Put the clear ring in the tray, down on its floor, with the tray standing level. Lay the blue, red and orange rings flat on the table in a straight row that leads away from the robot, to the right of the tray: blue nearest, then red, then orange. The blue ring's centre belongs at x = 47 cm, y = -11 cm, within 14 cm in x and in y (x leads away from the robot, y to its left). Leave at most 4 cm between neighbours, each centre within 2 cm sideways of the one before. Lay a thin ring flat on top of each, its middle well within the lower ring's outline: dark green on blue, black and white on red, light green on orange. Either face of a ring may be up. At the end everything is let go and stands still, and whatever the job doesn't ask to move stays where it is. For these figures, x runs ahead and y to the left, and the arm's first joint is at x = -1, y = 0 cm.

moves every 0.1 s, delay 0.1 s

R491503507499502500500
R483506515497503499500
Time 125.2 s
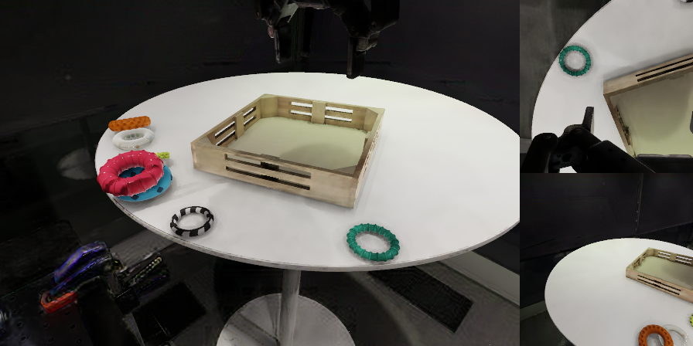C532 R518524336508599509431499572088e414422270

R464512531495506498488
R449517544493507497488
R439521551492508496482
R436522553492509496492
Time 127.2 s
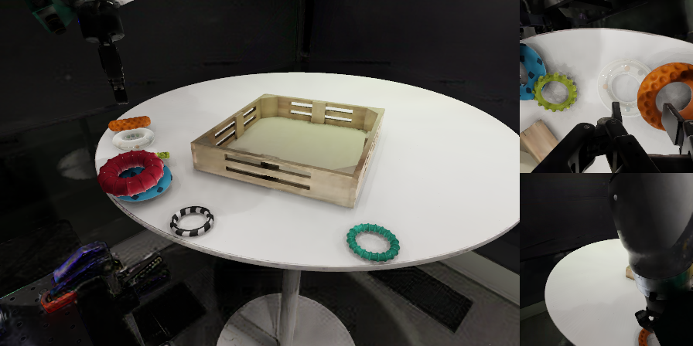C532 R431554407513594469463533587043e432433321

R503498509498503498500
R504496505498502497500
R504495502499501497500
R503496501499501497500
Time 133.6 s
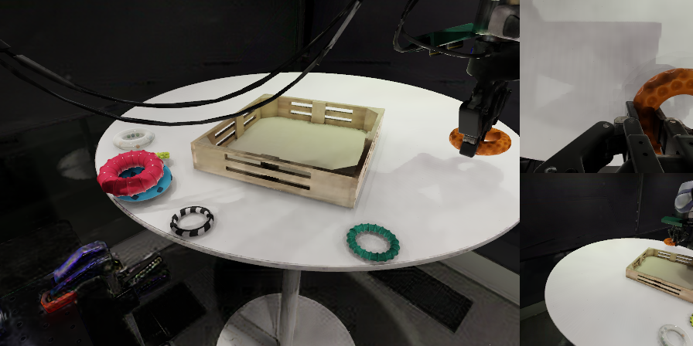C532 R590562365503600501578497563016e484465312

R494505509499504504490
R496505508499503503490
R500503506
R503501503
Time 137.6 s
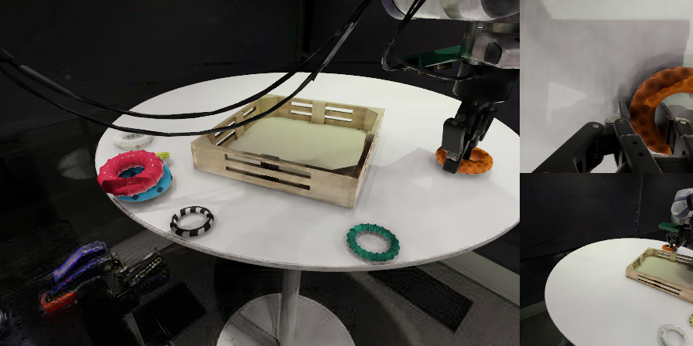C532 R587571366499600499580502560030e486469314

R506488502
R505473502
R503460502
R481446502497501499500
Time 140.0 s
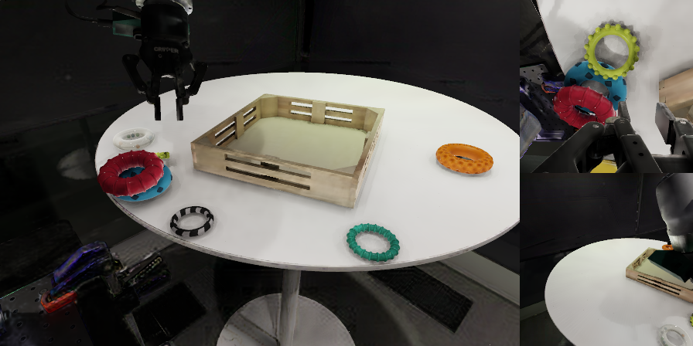C532 R460551376499591458590519539030e431427308

R457523509494505497500
R480517509496504498500
R494510510498504499500
R500504512499503499500
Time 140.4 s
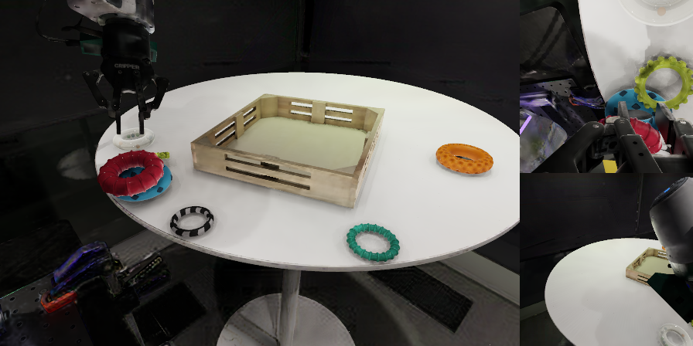C532 R446557374500588452592520535030e429428311

R502500514500503499500
R502499514501503499500
R502499514501503499500
R502499513
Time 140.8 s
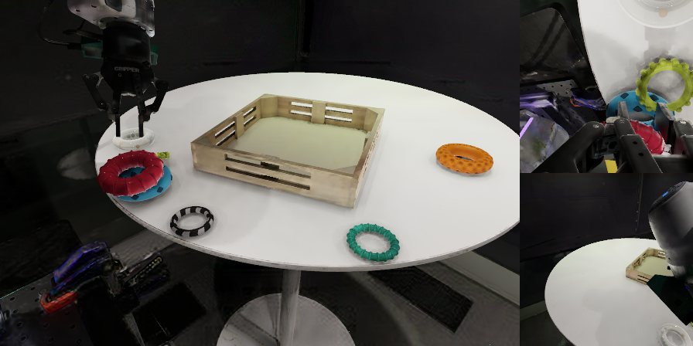C532 R446557375499588453592519534030e430428312

R501500510
R500501506
hold
hold
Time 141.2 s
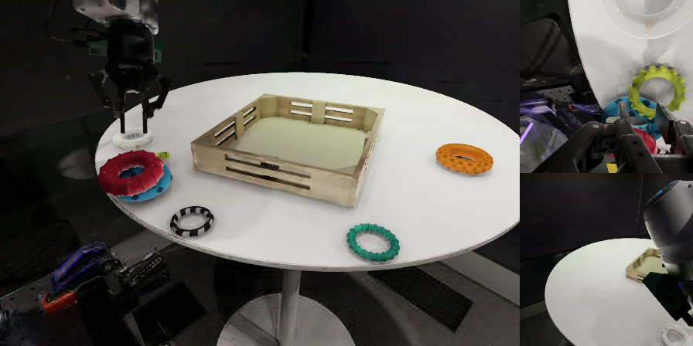C532 R446558378499588453593518532030e430429314

R499499498
R500498498
R500498498
R500498498
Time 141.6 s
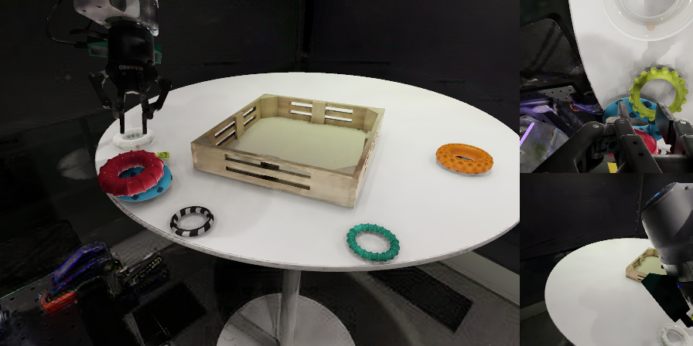C532 R446558378499588452593519532030e430429314

R500498498
R500498498
R500498499
R500498499
R500498499
R500498499
R500499498
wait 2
R500501498
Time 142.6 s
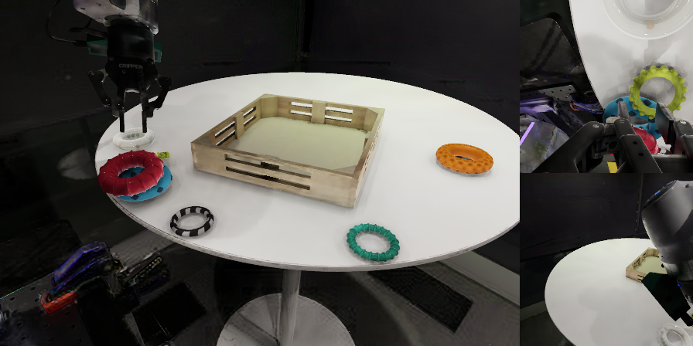C532 R446557378499588453593519532030e430429314

R500501498
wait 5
R500510497500499499500
R499519493499499498500
R499525491499499497500
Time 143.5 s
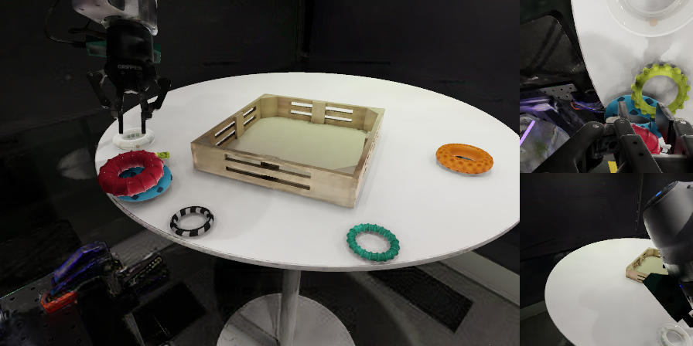C532 R446558376499587452593519532030e430429314

R500529492499499496500
R502527495500499496500
R503525497500498497500
R503520500501498497500
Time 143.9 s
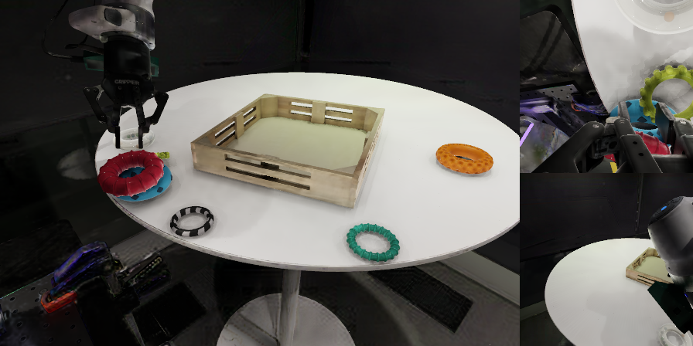C532 R445564372499587450593519532030e430429315

R504516502501499497500
R504512504501499497500
R505510506
R505509506
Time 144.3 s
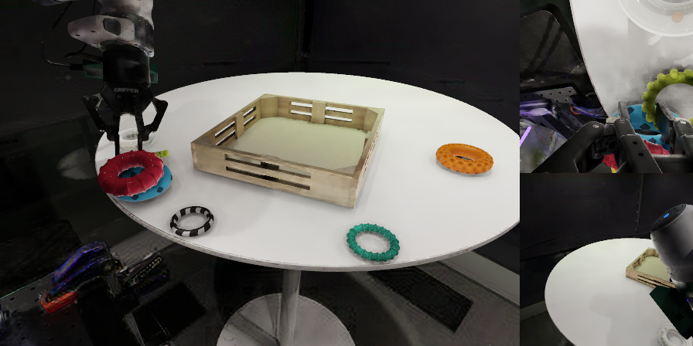C532 R445565371500587450593519532030e431429315

R505509506
R505510506501499498471
R505510506501499498471
R504509504500499498473e496504508
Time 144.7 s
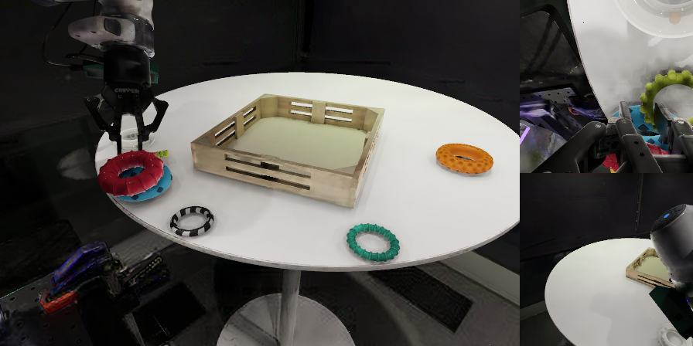C532 R445566372501587451593518533018e430430316

R502507503500499499483e496503507
R501495507500500499492
R499484512
R504470516
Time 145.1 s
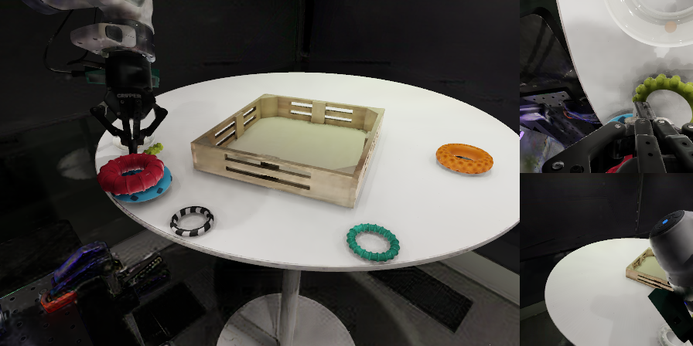C532 R446568373502587451593516534000e430430317

R509459516
R529447508501500501500
R546438501503498502500
R566446494505497503500
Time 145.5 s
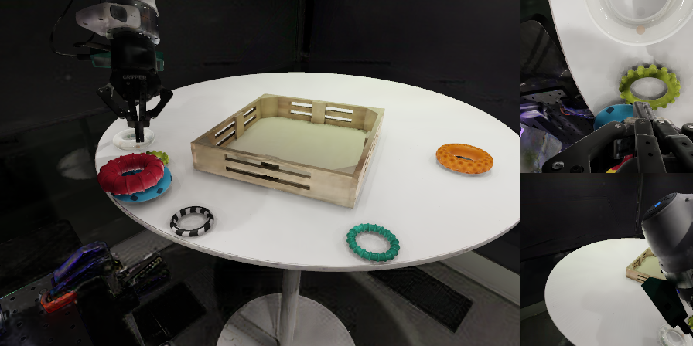C532 R450560378504588453593514533000e430430315

R579456488507496504500
R585471485507496504500
R586483486507495504500
R585491490508495504500
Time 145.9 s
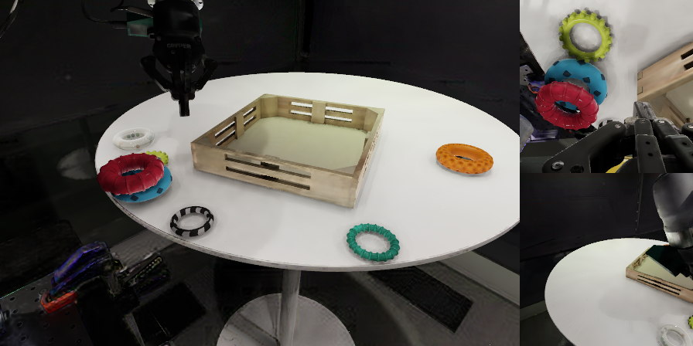C532 R477548376504592460593512536000e433427308

R585495493508494504500
R586497495508494504500
R587498497508494503500
R589499498508494503500
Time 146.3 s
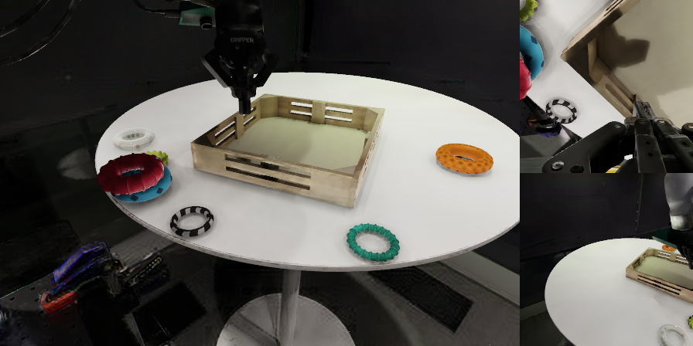C532 R503547373503595469591510539000e440428308

R589500498508494503500
R589500499508494504500
R589501500508495504500
R589501502509495505500
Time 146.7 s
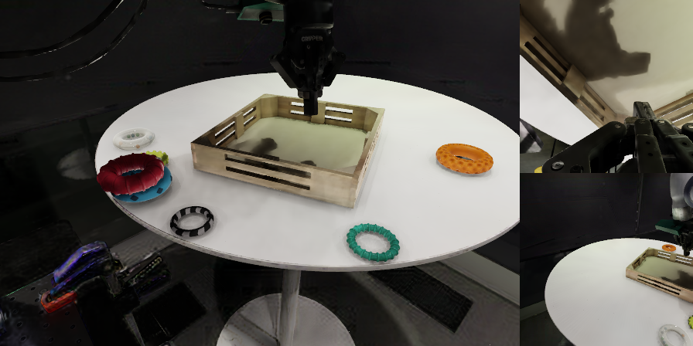C532 R530547370505597476590506544000e449433311

R589501503510495505500
R590502504510495505500
R591502504510495504500
R592502504510495504500
